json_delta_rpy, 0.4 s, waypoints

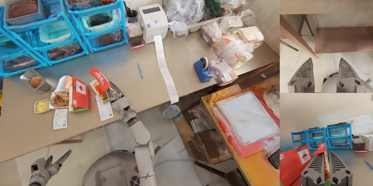R 707 -262 136, 96 27 -1, 27 -96 -10, 19. L 454 213 -175, 52 -2 -85, -2 -100 2, 119. Base. Camera 384 -345 725, 35 -11 -93, -31 -95 0

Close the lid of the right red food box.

{"right": {"position": {"x": -5.4, "y": 13.5, "z": -0.8}, "rotation": {"roll": -2.4, "pitch": -0.5, "yaw": 1.1}, "grip": 0.11}}
